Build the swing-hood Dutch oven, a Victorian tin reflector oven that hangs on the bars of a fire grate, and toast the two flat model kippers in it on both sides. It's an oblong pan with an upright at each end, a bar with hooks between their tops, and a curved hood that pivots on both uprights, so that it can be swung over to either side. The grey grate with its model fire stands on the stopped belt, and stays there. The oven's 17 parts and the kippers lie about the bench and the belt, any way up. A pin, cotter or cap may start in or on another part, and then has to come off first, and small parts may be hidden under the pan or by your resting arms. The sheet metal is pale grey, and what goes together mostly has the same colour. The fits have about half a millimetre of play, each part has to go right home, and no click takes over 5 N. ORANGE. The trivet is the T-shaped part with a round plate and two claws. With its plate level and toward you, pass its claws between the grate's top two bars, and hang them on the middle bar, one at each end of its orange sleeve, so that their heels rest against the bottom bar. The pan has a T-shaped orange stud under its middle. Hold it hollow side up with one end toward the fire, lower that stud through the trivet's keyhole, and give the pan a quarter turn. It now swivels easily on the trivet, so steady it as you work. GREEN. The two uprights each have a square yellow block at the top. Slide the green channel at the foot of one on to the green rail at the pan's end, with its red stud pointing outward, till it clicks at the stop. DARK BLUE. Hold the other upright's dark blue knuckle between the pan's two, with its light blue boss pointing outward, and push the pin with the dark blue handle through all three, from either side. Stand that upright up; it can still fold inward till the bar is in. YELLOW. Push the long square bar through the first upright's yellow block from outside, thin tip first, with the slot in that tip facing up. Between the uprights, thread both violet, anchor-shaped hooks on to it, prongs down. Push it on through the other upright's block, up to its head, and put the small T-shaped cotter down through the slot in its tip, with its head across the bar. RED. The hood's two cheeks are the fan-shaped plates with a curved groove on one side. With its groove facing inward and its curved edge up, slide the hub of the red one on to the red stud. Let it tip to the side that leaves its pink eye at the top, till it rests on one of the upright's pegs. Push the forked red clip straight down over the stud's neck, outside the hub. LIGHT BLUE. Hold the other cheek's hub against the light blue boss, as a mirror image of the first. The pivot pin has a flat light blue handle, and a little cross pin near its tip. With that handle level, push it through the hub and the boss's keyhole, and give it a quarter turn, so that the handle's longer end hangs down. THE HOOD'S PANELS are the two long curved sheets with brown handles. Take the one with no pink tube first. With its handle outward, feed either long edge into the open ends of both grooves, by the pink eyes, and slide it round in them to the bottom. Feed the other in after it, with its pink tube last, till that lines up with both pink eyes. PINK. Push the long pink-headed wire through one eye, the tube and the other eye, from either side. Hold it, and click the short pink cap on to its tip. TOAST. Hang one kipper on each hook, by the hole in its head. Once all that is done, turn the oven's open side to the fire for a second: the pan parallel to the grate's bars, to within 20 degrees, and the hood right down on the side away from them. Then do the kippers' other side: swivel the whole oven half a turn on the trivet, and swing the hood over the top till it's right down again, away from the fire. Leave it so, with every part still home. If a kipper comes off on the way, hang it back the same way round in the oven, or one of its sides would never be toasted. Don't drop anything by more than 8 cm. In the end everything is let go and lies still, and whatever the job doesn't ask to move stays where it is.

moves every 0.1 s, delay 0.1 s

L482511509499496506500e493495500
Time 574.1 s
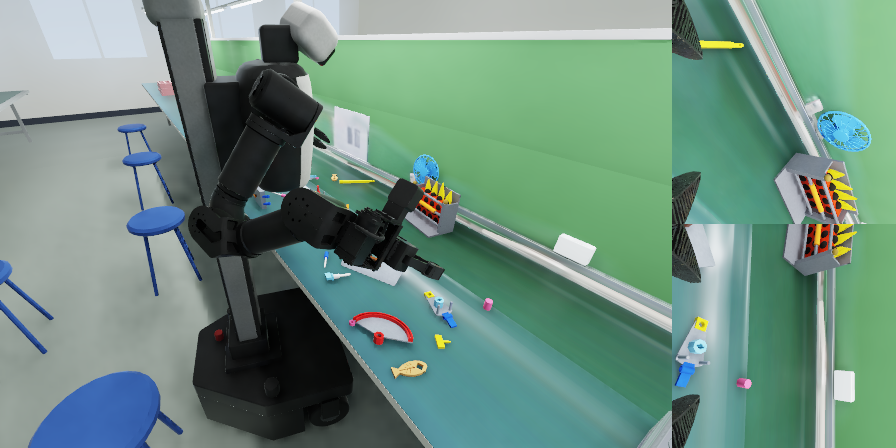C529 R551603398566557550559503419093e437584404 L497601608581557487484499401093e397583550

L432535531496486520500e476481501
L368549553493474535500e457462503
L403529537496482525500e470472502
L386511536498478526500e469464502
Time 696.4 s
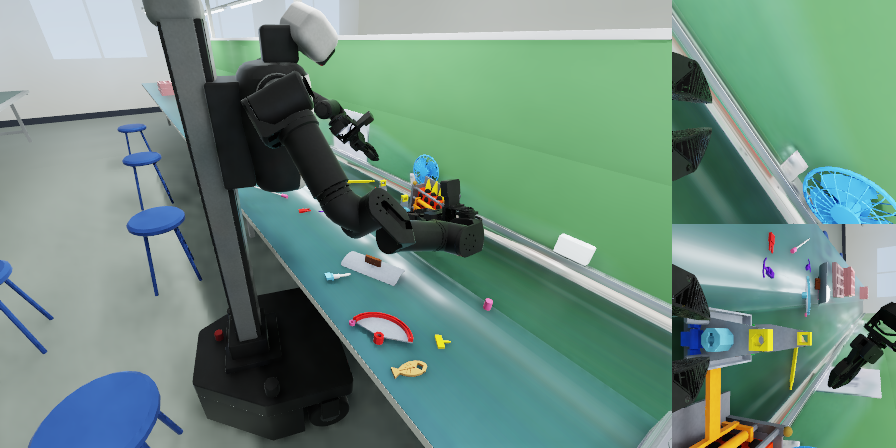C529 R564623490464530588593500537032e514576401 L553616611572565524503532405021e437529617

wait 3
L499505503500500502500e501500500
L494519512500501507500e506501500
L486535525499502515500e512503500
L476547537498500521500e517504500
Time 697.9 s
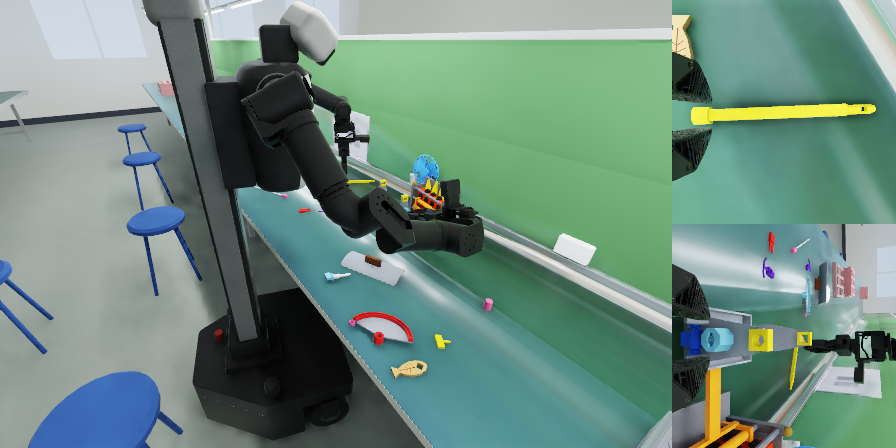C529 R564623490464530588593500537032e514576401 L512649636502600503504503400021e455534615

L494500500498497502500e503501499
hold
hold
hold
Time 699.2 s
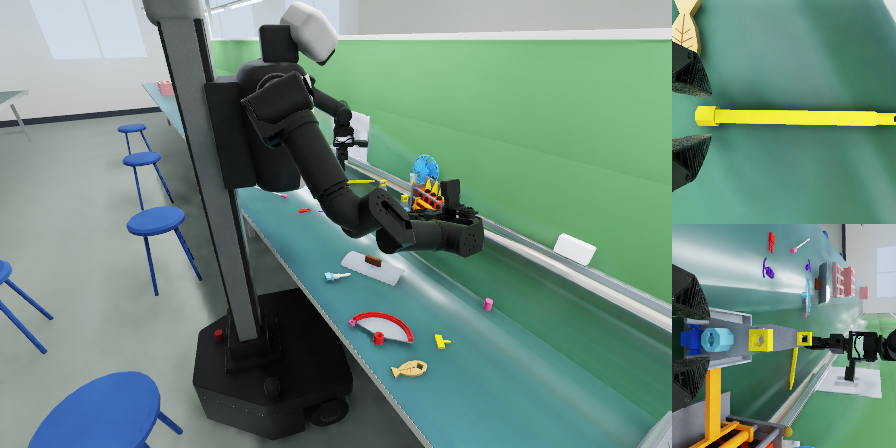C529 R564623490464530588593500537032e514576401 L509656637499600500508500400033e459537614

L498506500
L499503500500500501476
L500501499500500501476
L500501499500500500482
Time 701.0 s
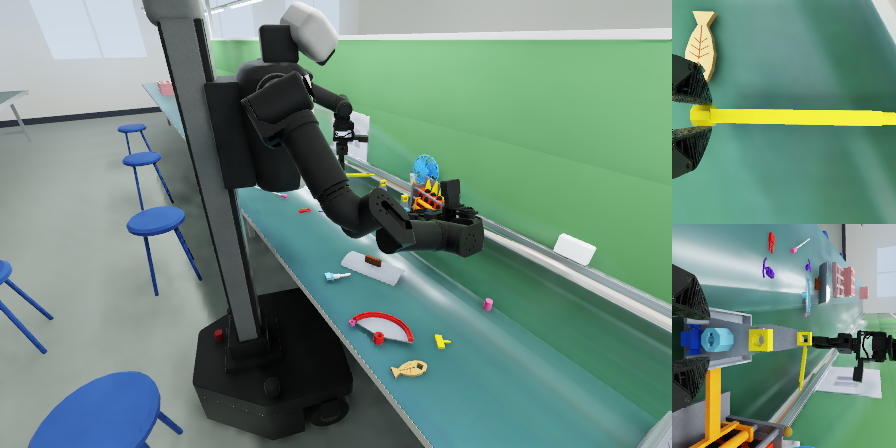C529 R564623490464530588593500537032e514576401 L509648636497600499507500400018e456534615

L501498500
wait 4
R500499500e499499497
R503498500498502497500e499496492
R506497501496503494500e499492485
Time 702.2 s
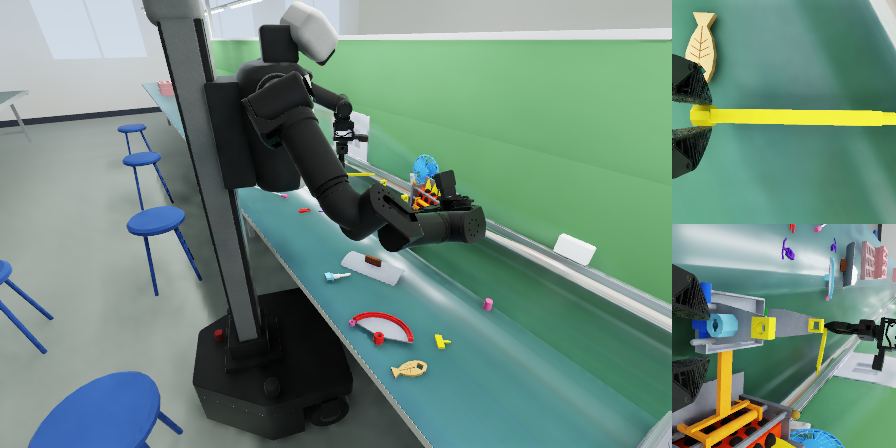C529 R568621490477542588594489531032e513570391 L509648636498600499508500400018e456534615

R490492501494503486500e494473468
R484491501494503485500e492470468
R478489501496503486500e490467468
R472487500498503487500e488466470
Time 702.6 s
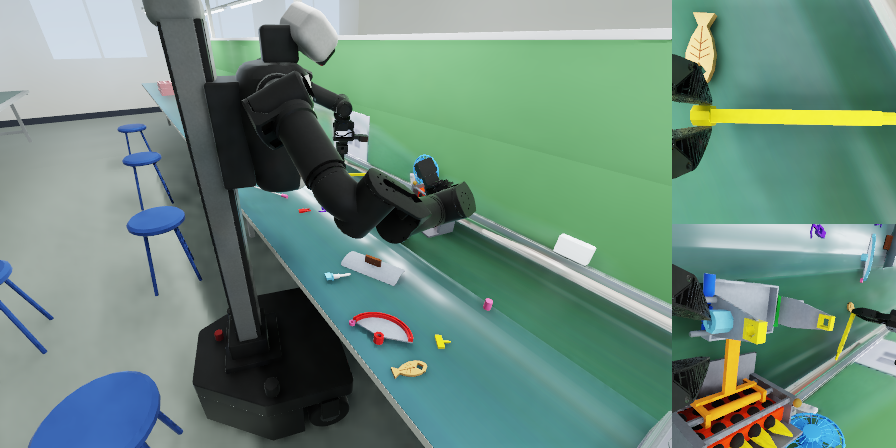C529 R566617490494553585592471525032e510559378 L509648636498600499508500400018e456534615

R469487499498503488500e487466473
R466485499500503490500e487467477
R465484500501503492500e487469481
R469484499501502493500e488472485
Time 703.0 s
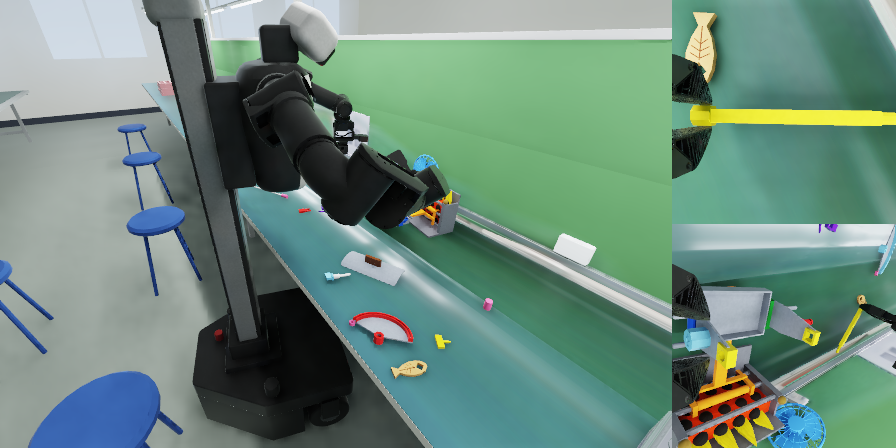C529 R555611490509553584587455520032e505545368 L509648636498600499508500400018e456534615

R473484500502502495500e490477489
R480488500501502497500e492483492
R487493500501501498500e495490496
R494497501e498496498
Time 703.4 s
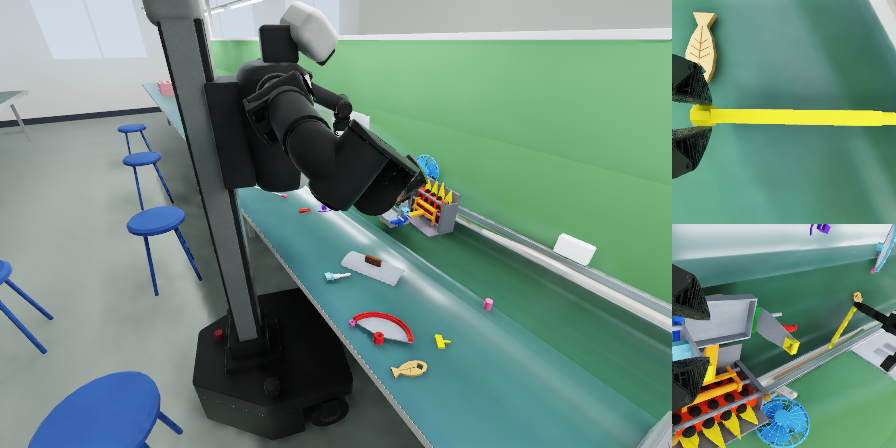C529 R547605489515551585584448516032e501537364 L509648636498600499508500400018e456534615

R497500500
hold
hold
hold
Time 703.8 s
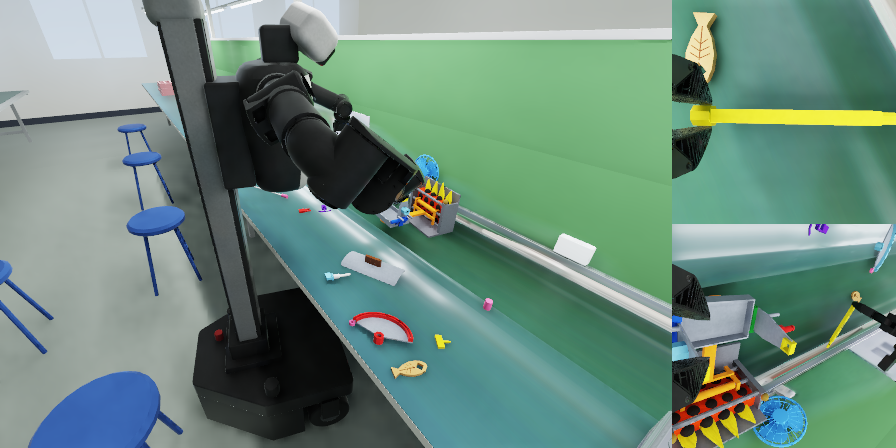C529 R546605489516551585584448516032e501536363 L509648636498600499508500400018e456534615

R500500503e501502501
R502501509504502500500e502508503
R503501517508504501500e504517506
R503505523511507502500e505524509
R504506528514509503500e506531513
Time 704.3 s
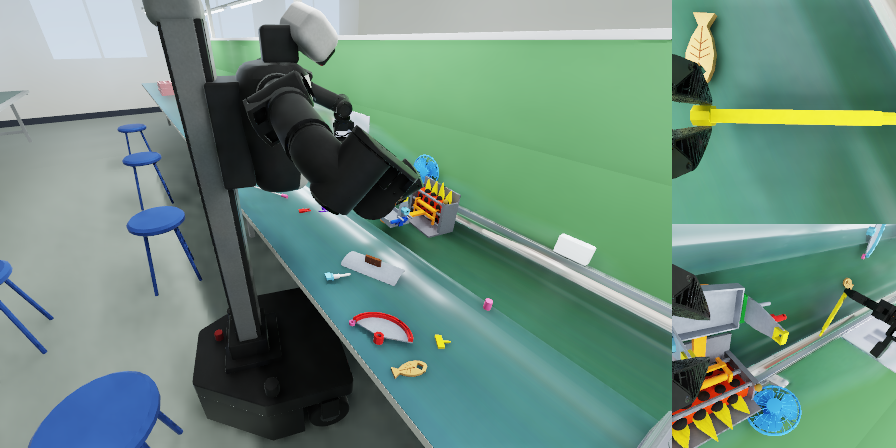C529 R548604494520543588584447507032e502541365 L509648636498600499508500400018e456534615

R502508531515511504500e505537517
R501510532516513505500e503541520
R497511533518514507500e500544524
R495513531517515508500e497545528
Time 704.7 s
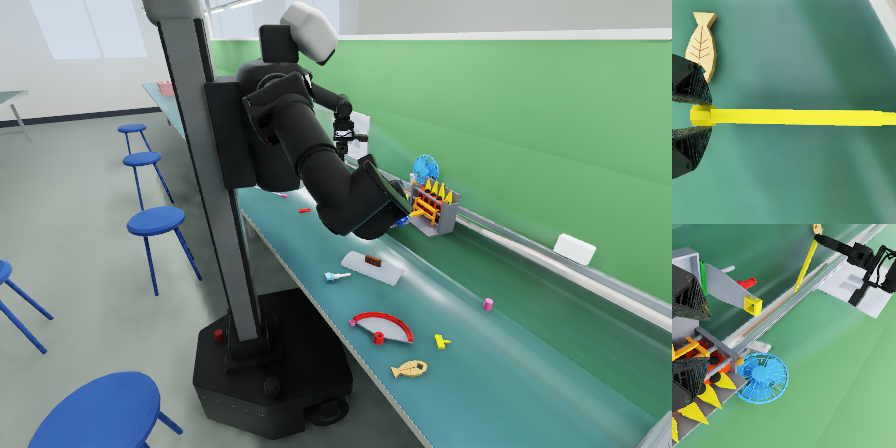C529 R550605507535522591585452479032e504555372 L509648636498600499508500400018e456534615

R492515529516516508500e494544530
R488514527516517508500e490543533
R484516523514516509500e487540534
R481516520513515510500e485536534
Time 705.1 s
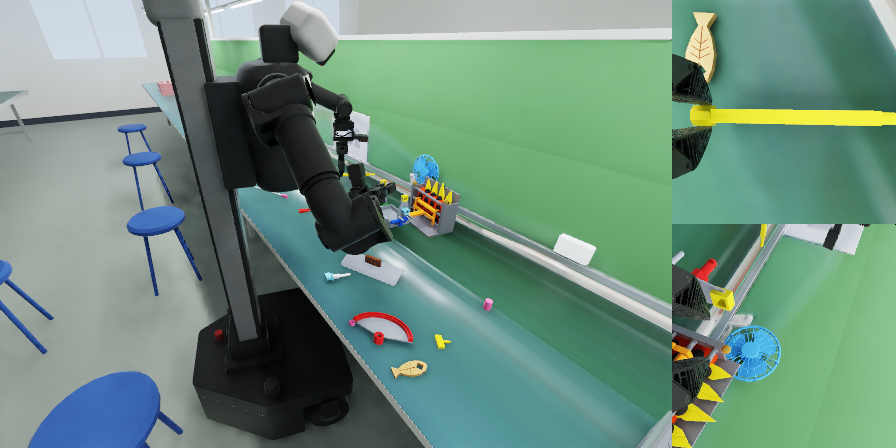C529 R549609519556505583580469448032e501573385 L509648636498600499508500400018e456534615

R480515517511515509500e484532533
R478514515509514509500e483527532
R478511512508512508500e484522528
R480509509506509507500e486516523
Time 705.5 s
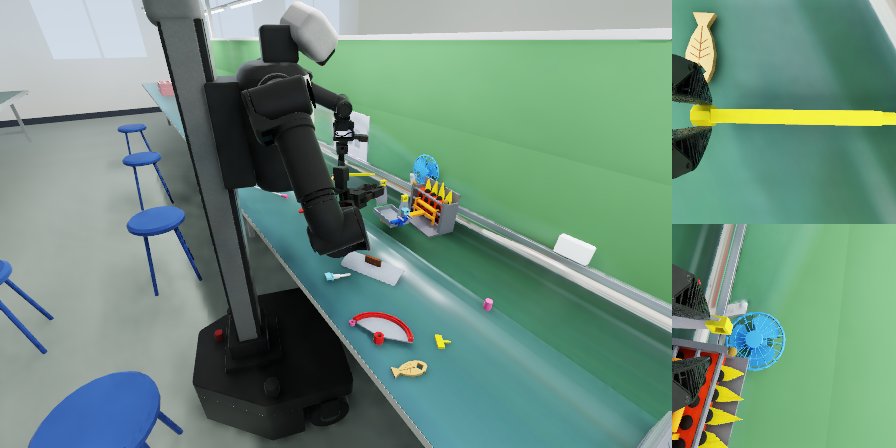C529 R542613525572500569568488428032e496585398 L509648636498600499508500400018e456534615

R484508506504506505500e489511517
R490505504502504503500e493507510
R495504502e496503505
R498503500
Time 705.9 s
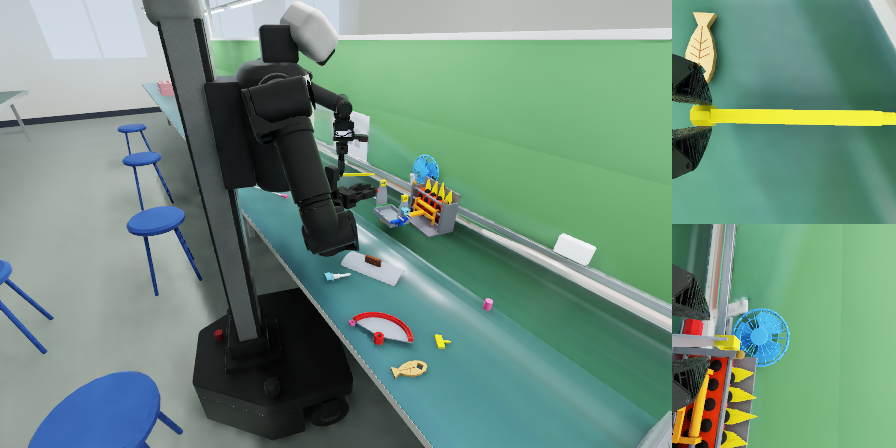C529 R537615527578501563563496422032e492589404 L509648636498600499508500400018e456534615

R499503499
R499502500
hold
hold
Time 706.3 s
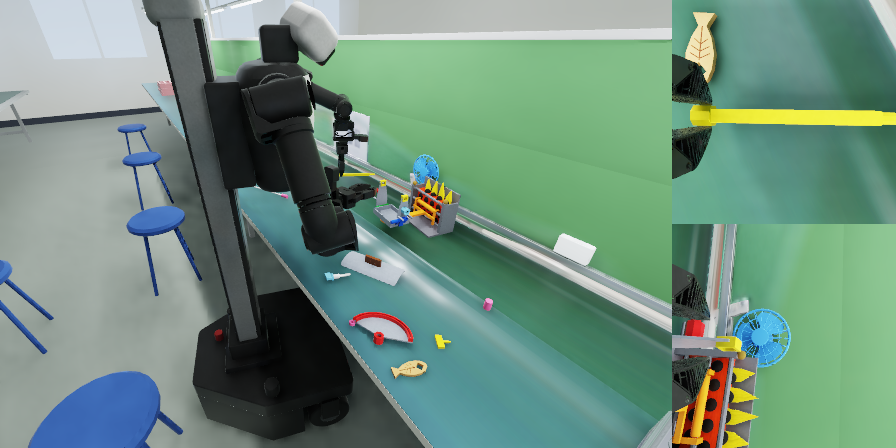C529 R537615527578501563563496422032e492589405 L509648636498600499508500400018e456534615

R501502501500502500500e499502505
R503506503501508500500e497507518
R503510505501514501500e494512533
R501509508501517500500e492513541
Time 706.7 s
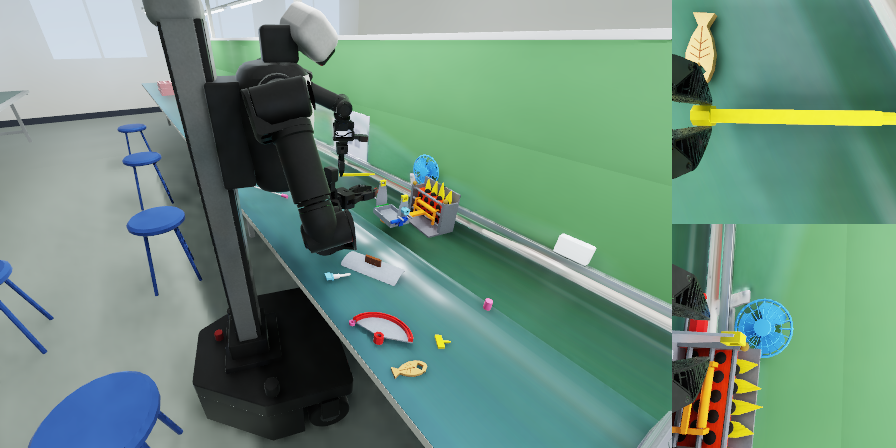C529 R538617527583501555555497417032e491591409 L509648636498600499508500400018e456534615

R499505508501515499500e493510539
R497502506501510500500e495506527
R499501503500504500500e499502511
hold
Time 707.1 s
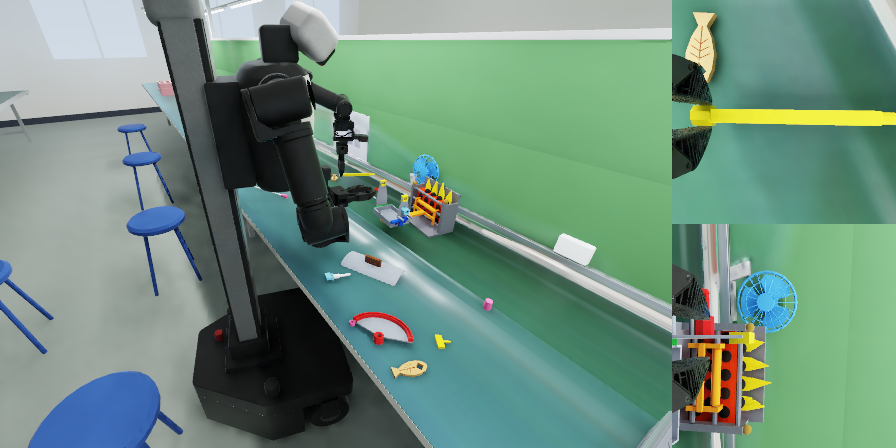C529 R537619529592500539539498408032e488595422 L509648636498600499508500400018e456534615

hold
hold
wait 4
R503500501500500500482
R506499503500500500482
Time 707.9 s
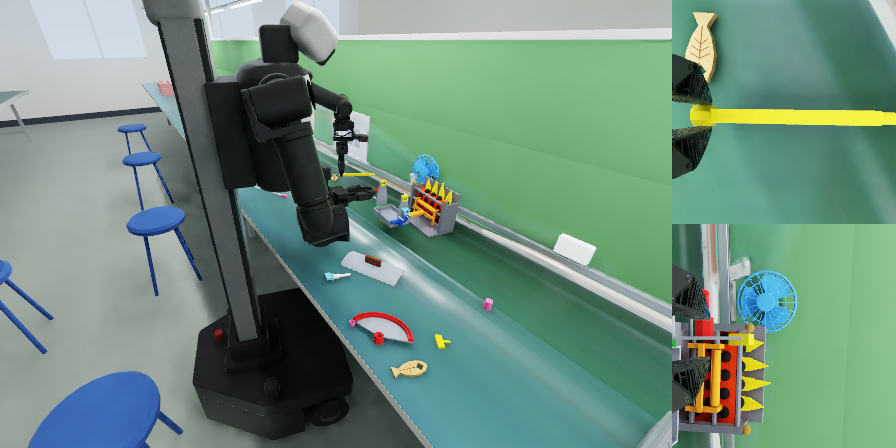C529 R538619529592500539539497408030e488595422 L509648636498600499508500400018e456534615

R507499504500500499487
R507498503500500499495
R506499503
R506499503
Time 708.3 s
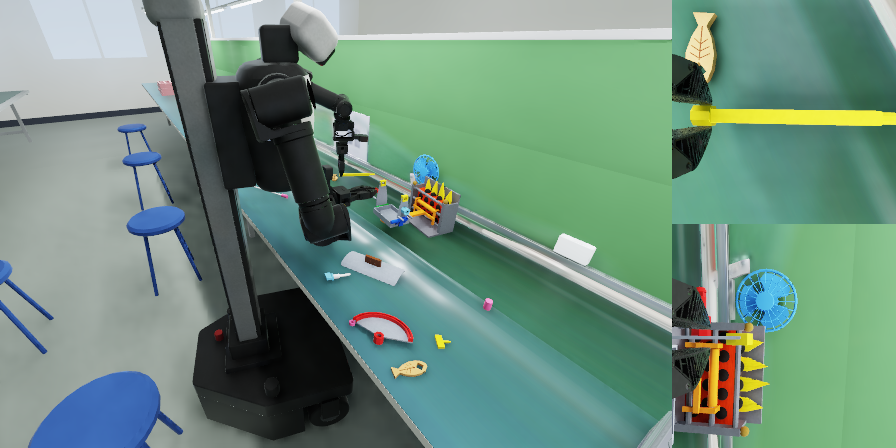C529 R540619530592500539538497408015e489595423 L509648636498600499508500400018e456534615

R505499503
R504499502
R504499502
R505499503
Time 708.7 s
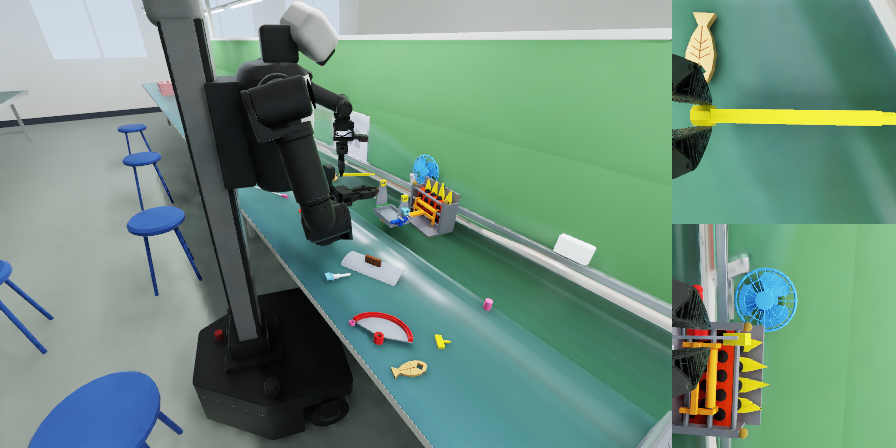C529 R542619531592500538538496408015e490595424 L509648636498600499508500400018e456534615

R504498502
R503498502
R503499502
R504499502
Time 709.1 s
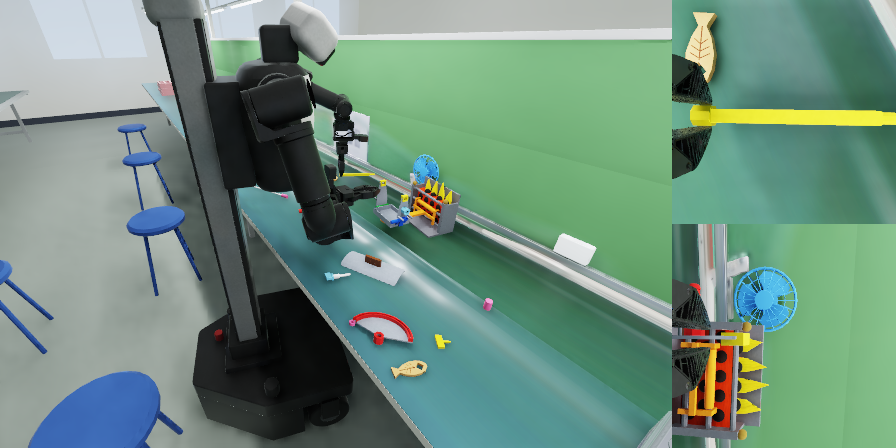C529 R543619531592500538538497408015e491595424 L509648636498600499508500400018e456534615

R505499502
R505498503
R503498502
R502499502
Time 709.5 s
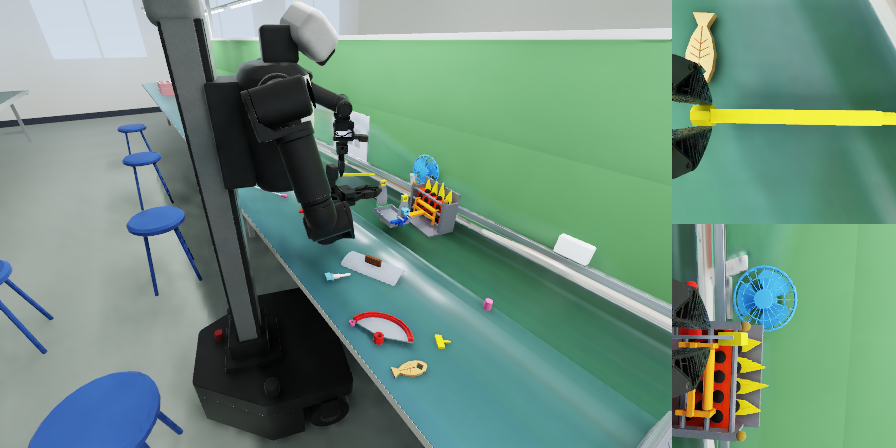C529 R545619532592500538538497408015e491594425 L509648636498600499508500400018e456534615

R503499502
R503499502500500500485
R502499501500500500485
R500499501500500500491
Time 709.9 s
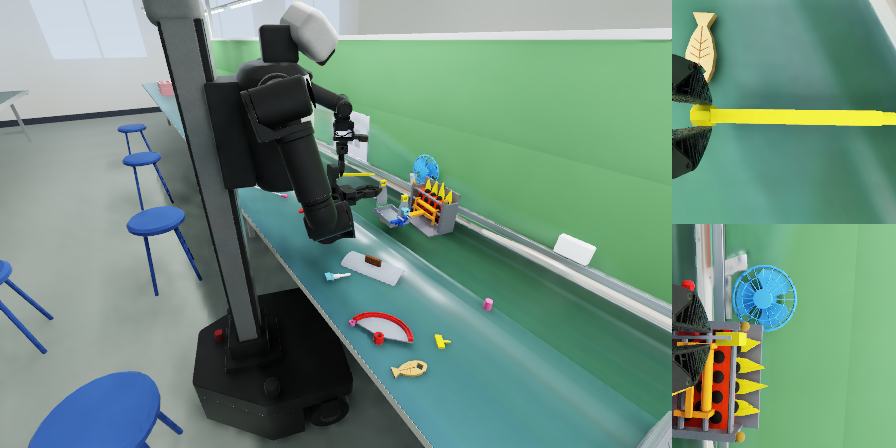C529 R545619532592500538538496408006e491594425 L509648636498600499508500400018e456534615

hold
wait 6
L505499496500502499490e501499500
L518494484499509498490e505496500
L534487468498519496490e509491499
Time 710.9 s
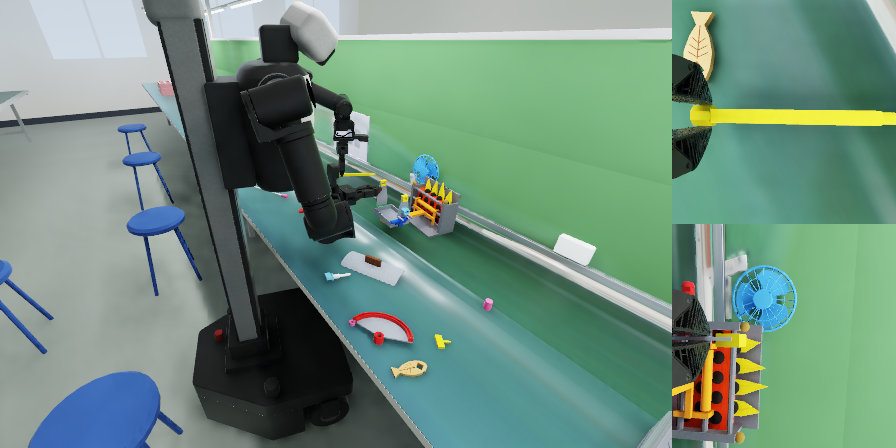C529 R545619532592500538538496408003e491594425 L510647635498600499505500400018e457533615

L546479452498528494490e513486499
L547471440498534494490e514480499
L541465433498538495490e515475498
L529463431499540496490e513471497
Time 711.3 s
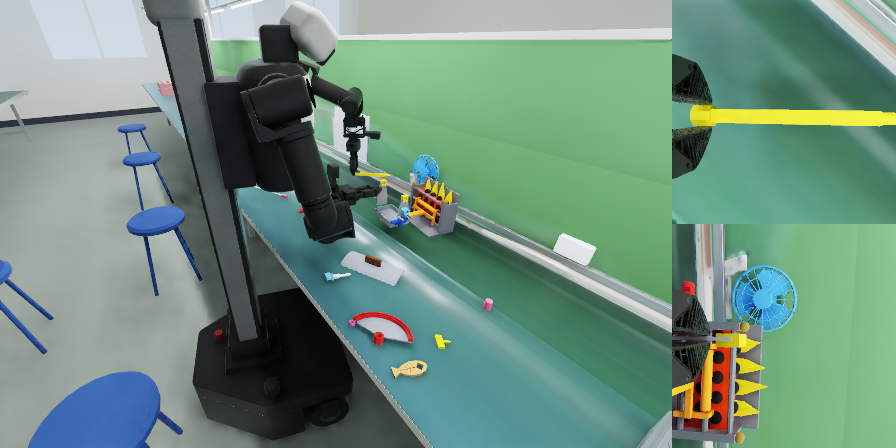C529 R545619532592500538538496408003e491594425 L527638616505600496465498407018e461527615

L514463434501540497490e510469497
L499465441502538500490e507468496
L488470451503534502490e505470496
L483476464504528502490e502473496
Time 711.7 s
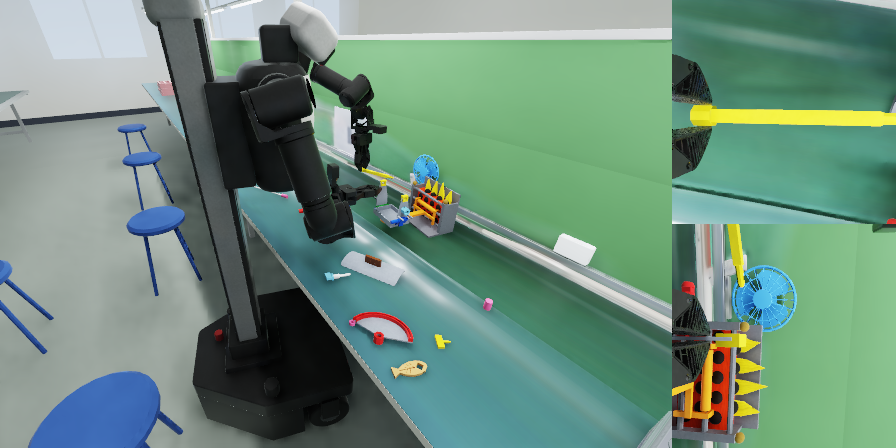C529 R545619532592500538538496408003e491594425 L532623590505600494421500439018e465515613

L482483475503520502490e499479497
L487490486502512502490e499487498
L494496495501505501490e500494499
hold
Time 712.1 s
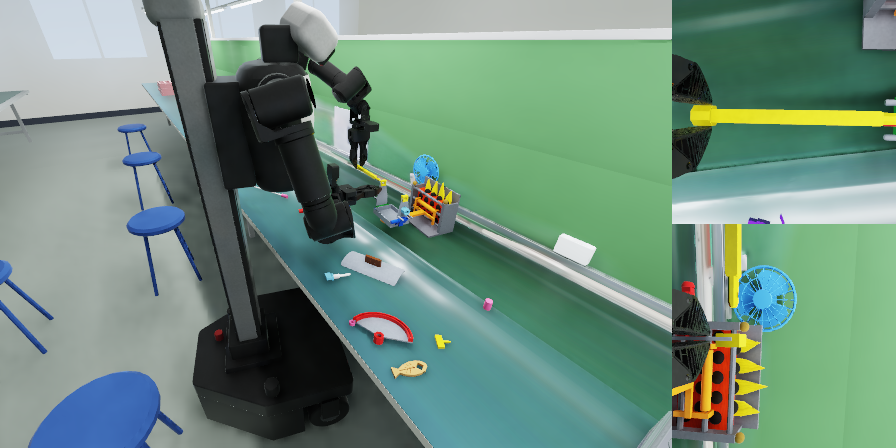C529 R545619532592500538538496408003e491594425 L526617581501600497408500460018e465508612

hold
hold
hold
L503500496e507498497
L508498487501501501490e518496493
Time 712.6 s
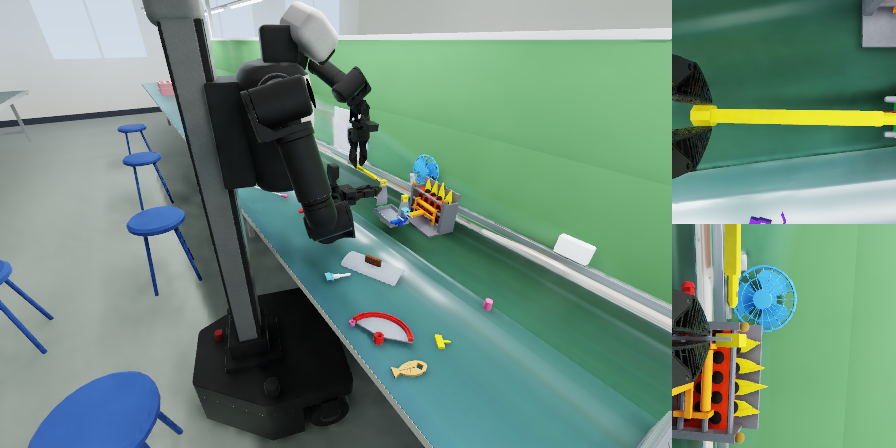C529 R545619532592500538538496408003e491594425 L526617581501600497408500461018e466507612

L511498484e522497491
L508498490e512499495
L502500499
hold
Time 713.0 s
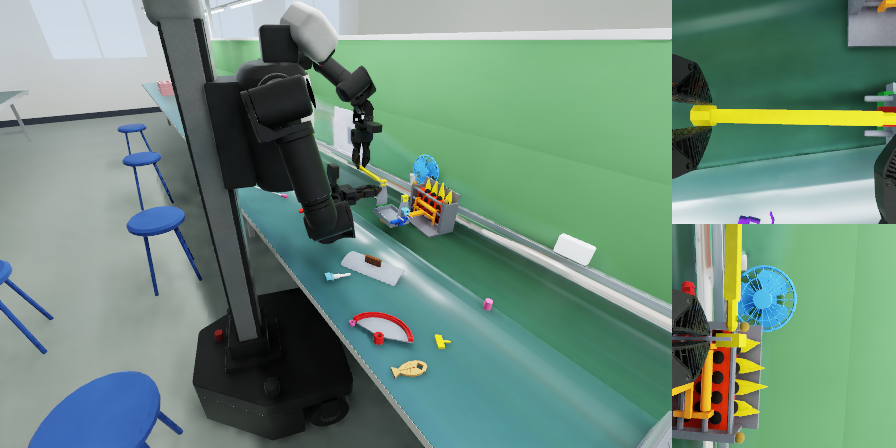C529 R545619532592500538538496408003e491594425 L529616576500600497407499462018e471506610

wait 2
L500500500500499501490
L500500500499499502490
L501500498
L502500498
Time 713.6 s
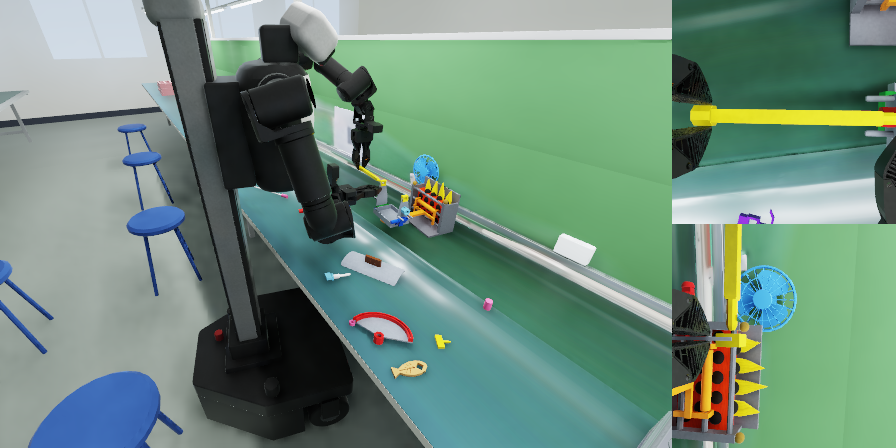C529 R545619532592500538538496408003e491594425 L529616576499600497408498461018e471506610

L501500496
L502500496
L502500496
L502500496
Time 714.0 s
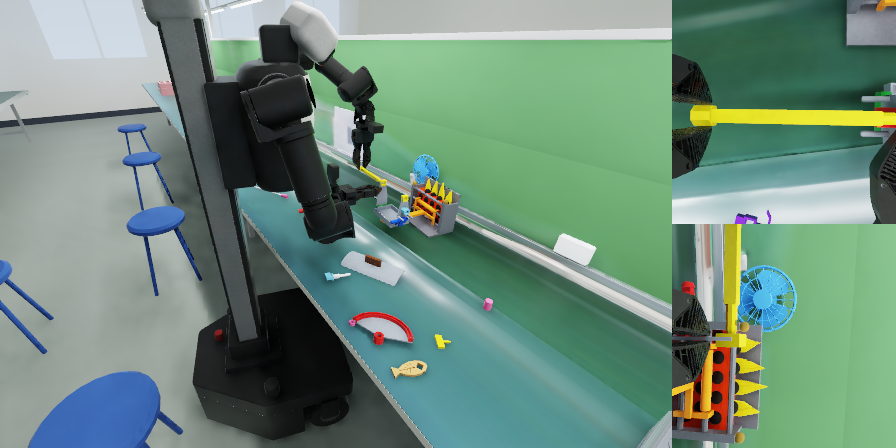C529 R545619532592500538538496408003e491594425 L529616575499600497408498461018e472506609

L501500496
L501499496
L502499496
L502500497
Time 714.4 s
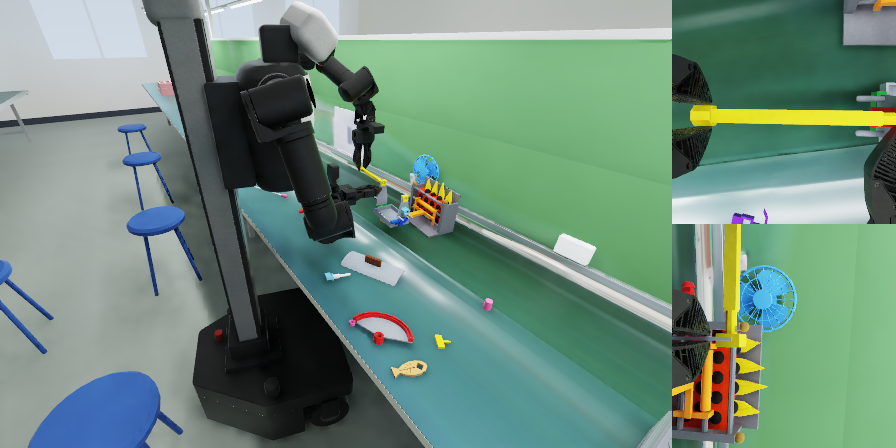C529 R545619532592500538538496408003e491594425 L530616574499600497408498461018e473506609

L500500499
hold
hold
L501500497
L502500494
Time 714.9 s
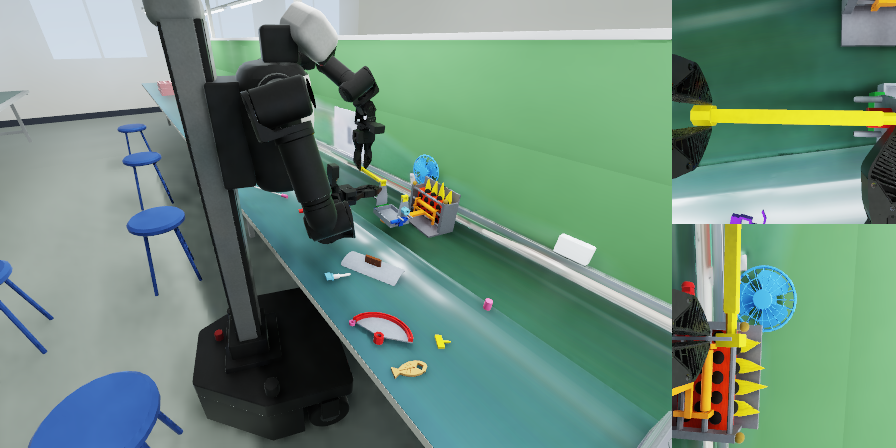C529 R545619532592500538538496408003e491594425 L530616573499600497408498461018e474506608

L503500494
L503499494
L503499495
L503500495
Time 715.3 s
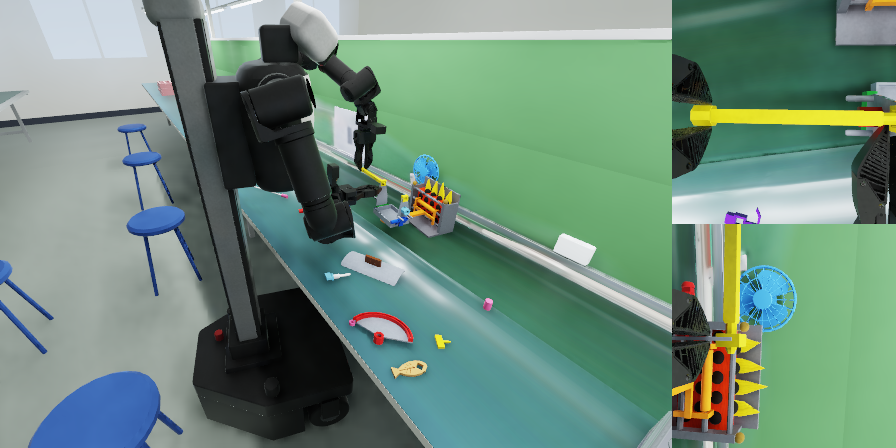C529 R545619532592500538538496408003e491594425 L531616571499600497408497461018e476506607

L502500496
L502500496
L502500496
L502500496
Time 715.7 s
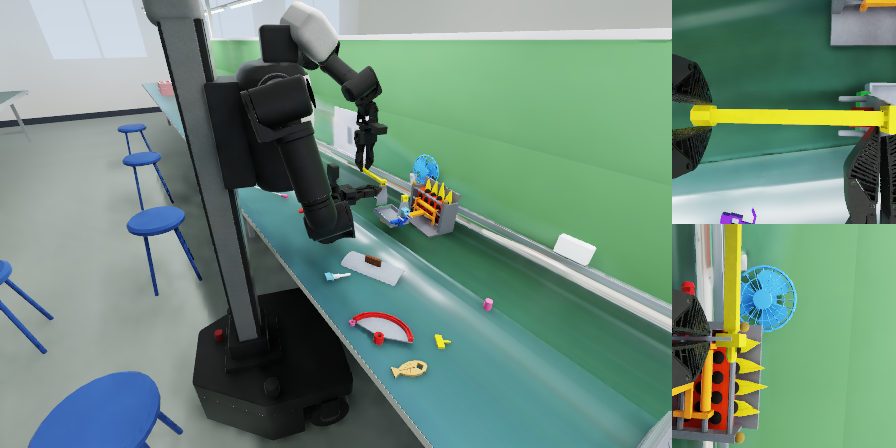C529 R545619532592500538538496408003e491594425 L532616569499600497408497461018e478506606

L502500497
L502500497
L501500497
L502500497
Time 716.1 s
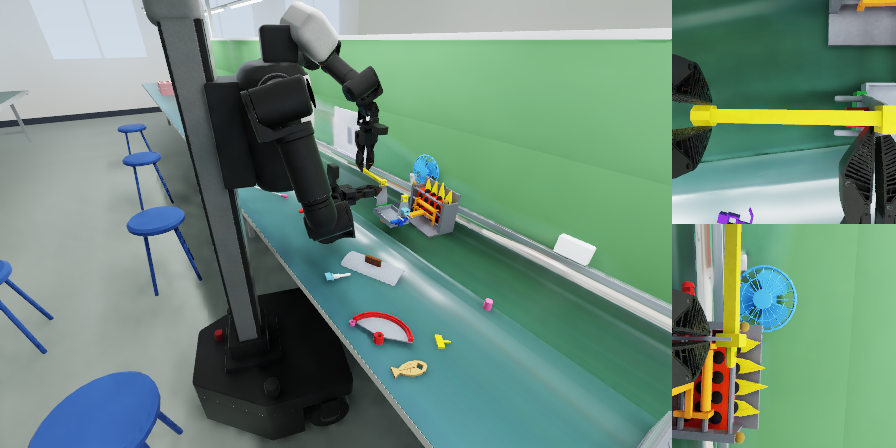C529 R545619532592500538538496408003e491594426 L532616568498600497408497461018e479506606

L502500496
L503499495
L502499496
L502500496
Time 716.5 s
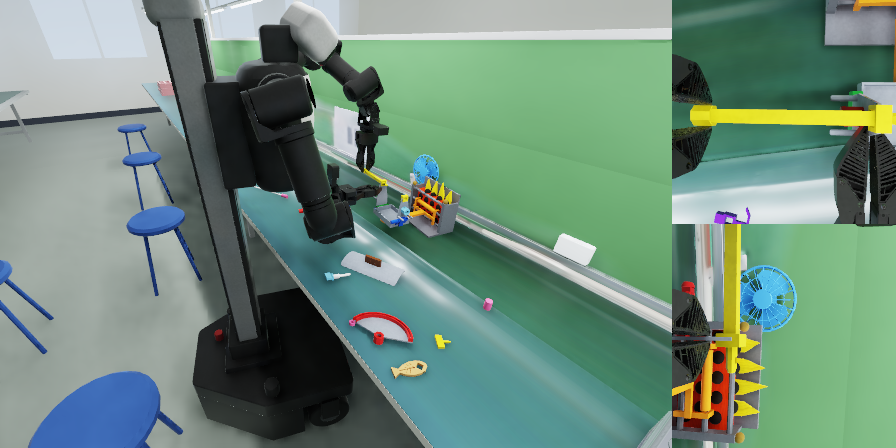C529 R545619532592500538538496408003e491594426 L532616567498600497408497461018e480506605

L502500497
L502500498
hold
hold
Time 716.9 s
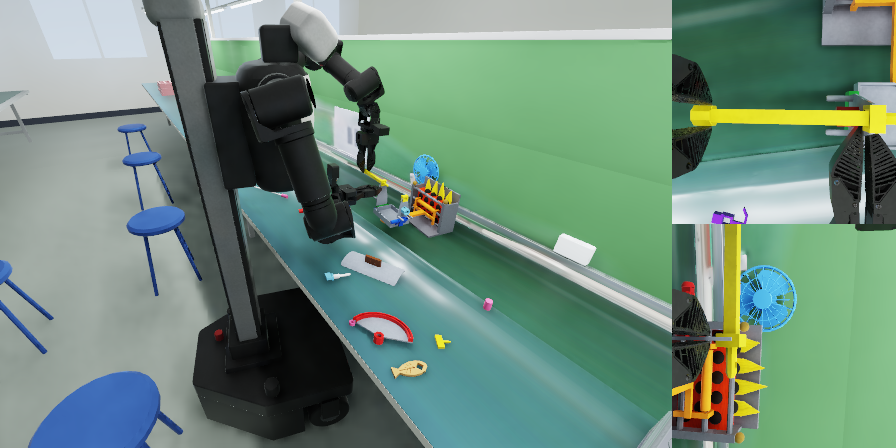C529 R545619532592500538538496408003e491594426 L533616566498600497408497461018e481506604

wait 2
L503499494
L505499489
L506499488
L506500488
L506500488
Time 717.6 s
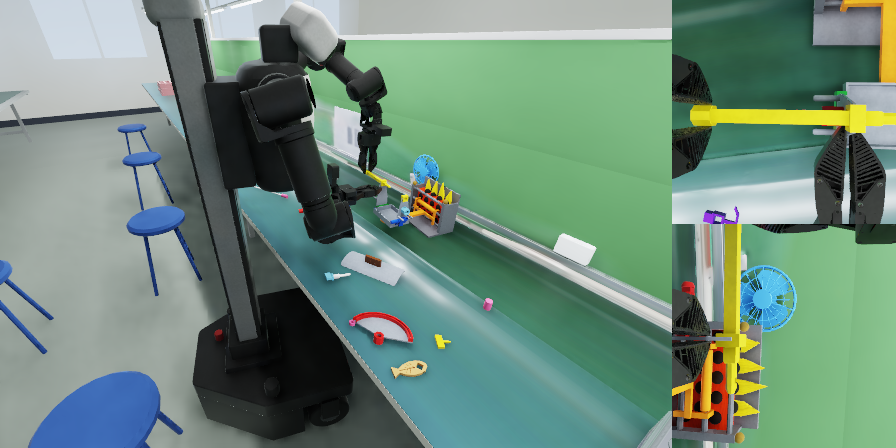C529 R545619532592500538538496408003e491594426 L534616562498600497408497461018e484506602

L506499488
L505499489
L504500492
L504500492
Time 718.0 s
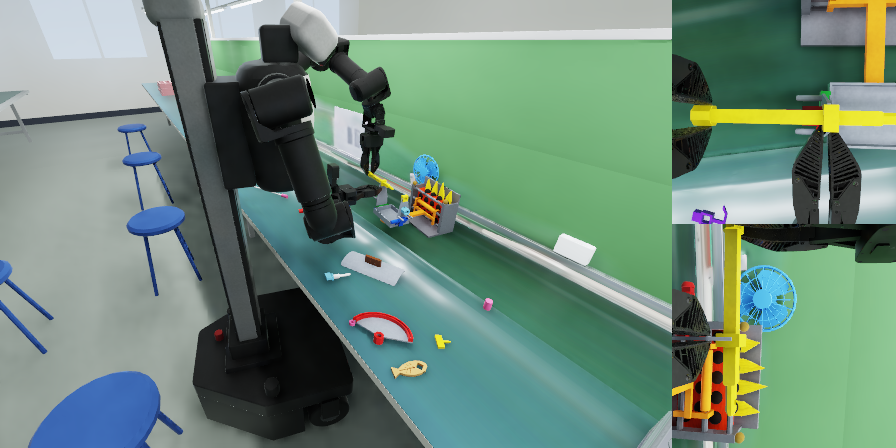C529 R545619532592500538538496408003e491594426 L536616558498600497408497461018e488507600

L504500492
L504500492
L503500494
L503499494
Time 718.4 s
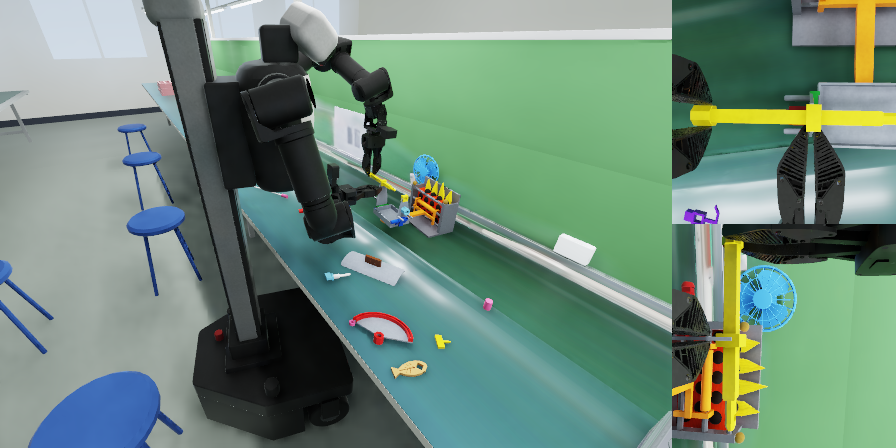C529 R545619532592500538538496408003e491594426 L538616555498600497408497461018e490507598

L503500495
L503500495
L502500495
L502500496
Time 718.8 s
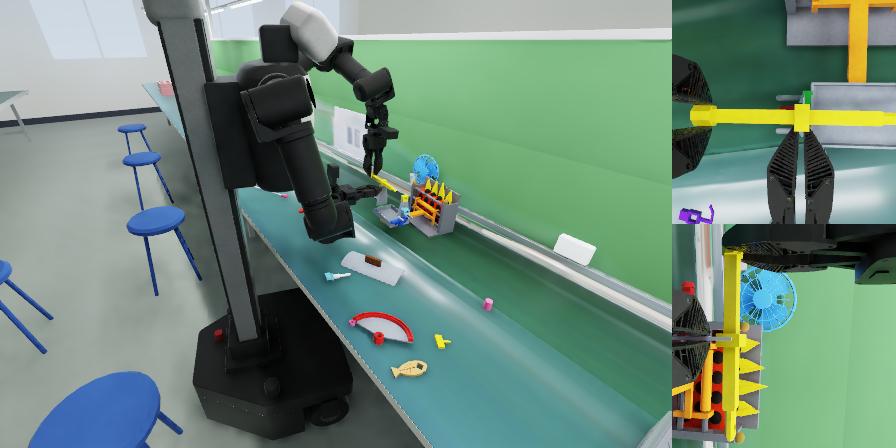C529 R545619532592500538538496408003e491594426 L539616552498600497408497461018e492507596

L502500497
L501500497
L502500497
L502500497
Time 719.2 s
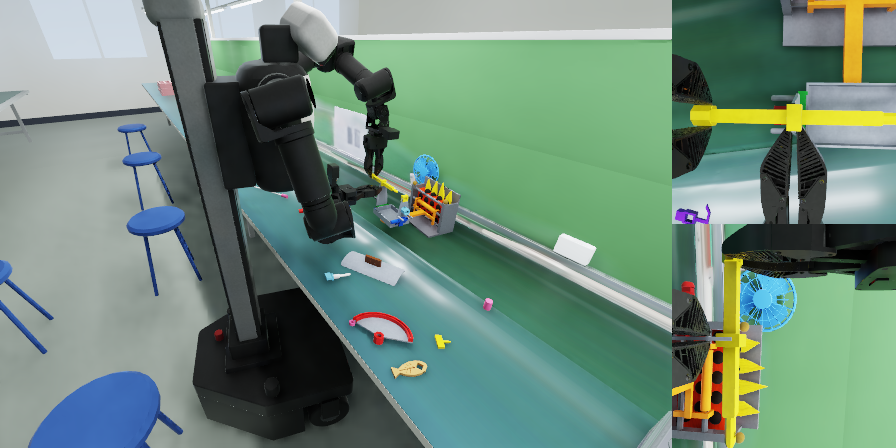C529 R545619532592500538538496408003e491594426 L539616551498600497408497461018e493507596

L502500497
L502500496
L502500496
L502500497
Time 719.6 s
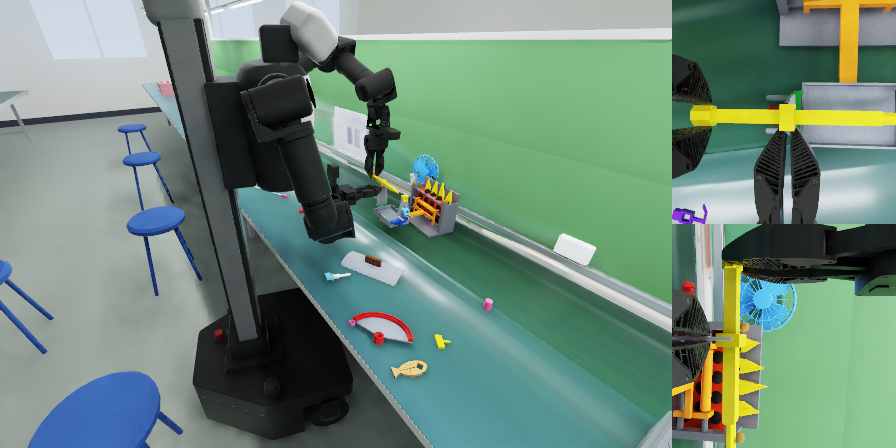C529 R545619532592500538538496408003e491594426 L540616550498600497408497461018e494507595

L502500497
L502500497
L501500498
hold
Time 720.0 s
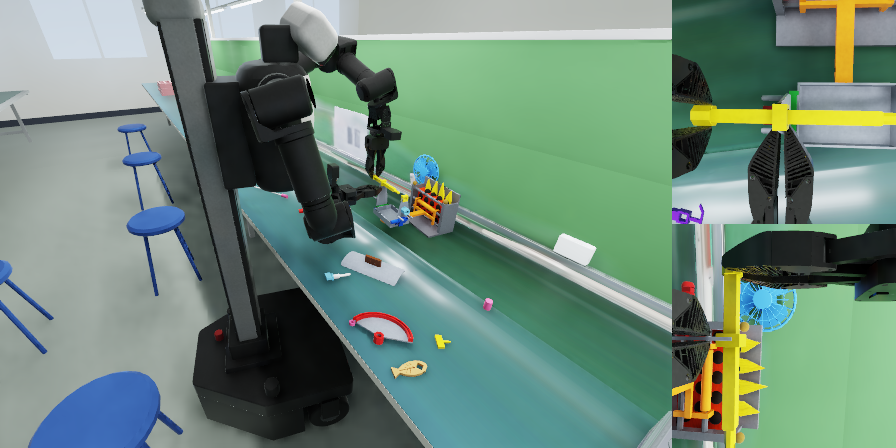C529 R545619532592500538538496408003e491594426 L540616548498600497408497461018e495508594

hold
hold
hold
R500500500500500500514 L500500500500500500514
R500500500500500500508 L500500500500500500508
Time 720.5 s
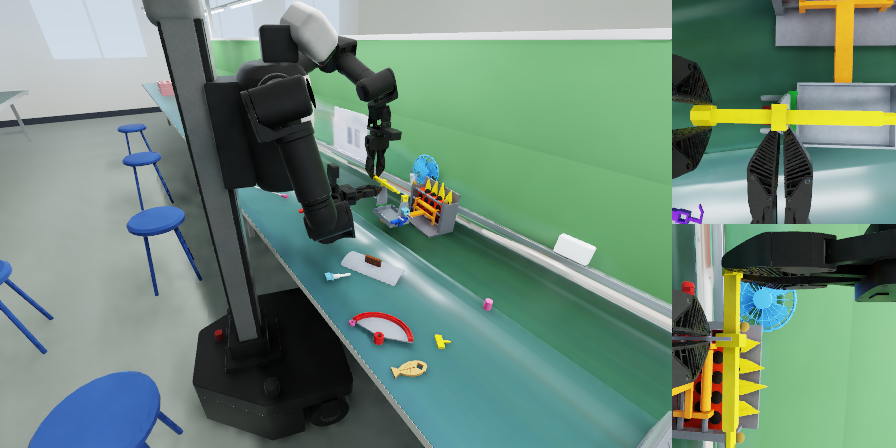C529 R545619532592500538538496408004e491594426 L540616548498600497408497461018e495508594

R500500500500500500505 L500500500500500500505
hold
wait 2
L500496500
L500493500
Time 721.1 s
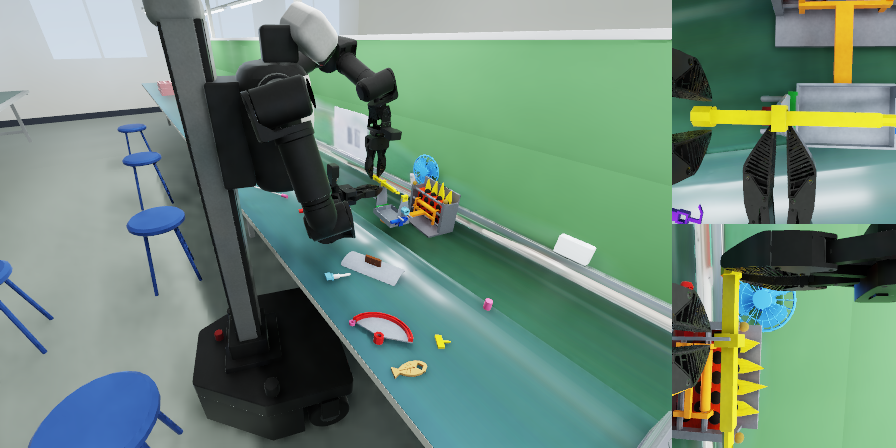C529 R545619533592500538538496408010e491594426 L540615548499600497408497461025e495507594

L500492500
L500493500
L499493500
L499493500
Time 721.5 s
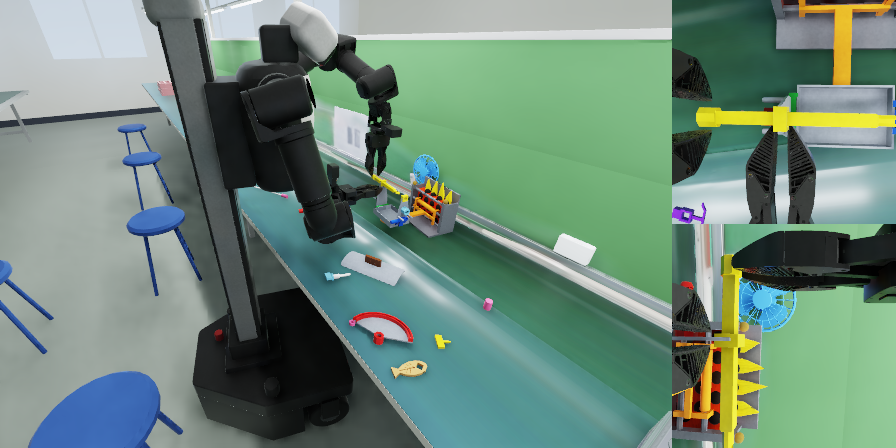C529 R545619533592500538538496408010e491594426 L541613548499600497408498461025e494506594

L500495500
L500496500
L500496500
L500495500
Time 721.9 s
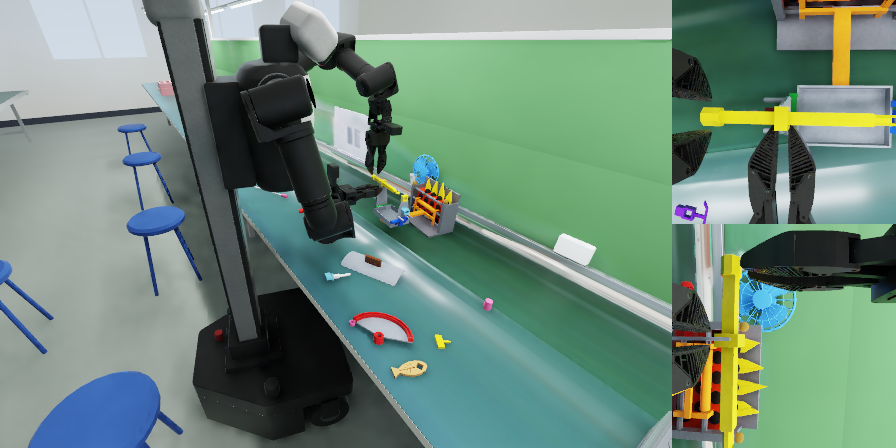C529 R545619533592500538538496408010e491594426 L541611548499600497408498461025e494505594

L499495500e500492498
L499496500e500492497
L500496501
L499497500
